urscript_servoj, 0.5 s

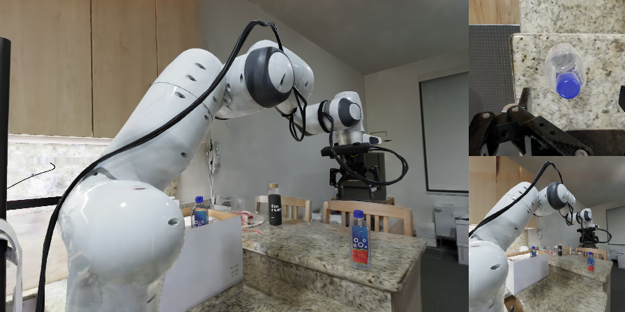R joints -6 32 1 -71 -2 104 -3, 718 -71 333, -1 -4 -100, 0 100 -4, 88. Camera -119 -338 465, 72 69 3, 69 -72 -4
servoj([-0.0978, 0.5626, 0.0126, -1.2436, -0.0313, 1.8192, -0.0598])
rq_move(0)

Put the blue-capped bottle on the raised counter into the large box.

servoj([-0.1027, 0.6001, 0.0153, -1.1873, 0.0024, 1.8010, -0.0913])
rq_move(1)
